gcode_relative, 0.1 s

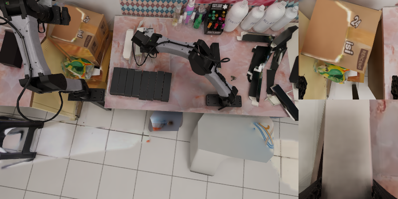R 323 52 28, 52 6 -85, 10 -100 -2, 42. L 274 444 329, 50 2 -87, -1 -100 -2, 94. Camera -204 20 987, 19 1 -98, 5 -100 0

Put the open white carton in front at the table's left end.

T1 G91 G1 X0.4 Y0.4 Z1.1 A0.1 B-0.1 C0.1 S63.7
